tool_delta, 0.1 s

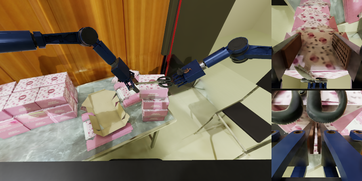R 172 448 454, -72 70 1, 0 -1 100, 4. L 8 455 448, 56 83 0, -1 1 100, 50. Base. Camera 720, 0 73 68, 100 0 0

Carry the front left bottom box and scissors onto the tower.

R500500500500500500501 L500500500 B501491493
